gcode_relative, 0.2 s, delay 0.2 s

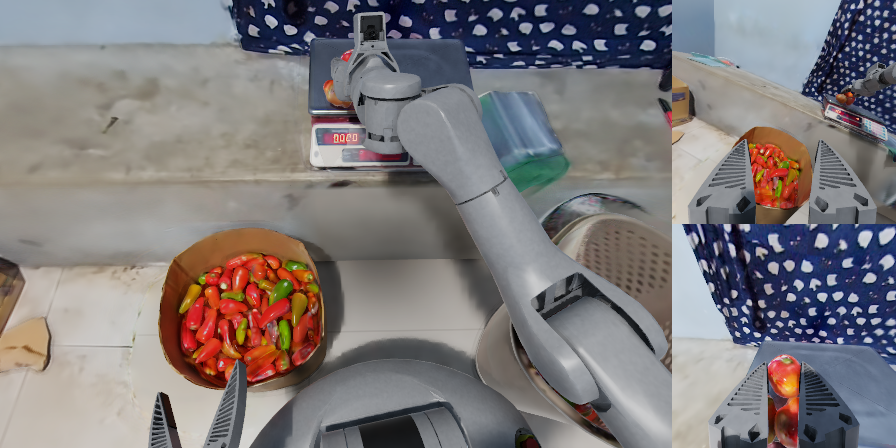R 856 -72 622, 86 -8 -50, -9 -100 -1, 56. L 336 261 542, 93 0 -36, 12 -94 31, 119. Base. Camera 265 78 1117, 45 -9 -89, -19 -98 0

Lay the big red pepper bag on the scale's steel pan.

T1 G91 G1 X4.6 Y0.5 Z-2.5 A-0.4 B0.0 C-0.1 S50.4
T2 G91 G1 X0.0 Y0.0 Z0.0 A0.0 B0.0 C0.0 S119.0
